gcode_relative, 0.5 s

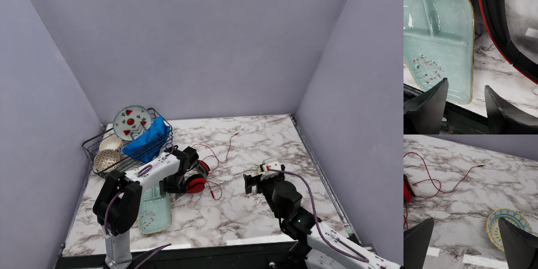R 284 -195 193, 98 18 -11, 19 -97 13, 89. L 270 151 71, 11 33 -94, 13 -94 -31, 47. Camera -119 30 881, 66 -3 -75, -6 -100 -2

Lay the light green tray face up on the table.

T2 G91 G1 X-11.3 Y18.5 Z-32.7 A1.7 B1.8 C-0.7 S31.7
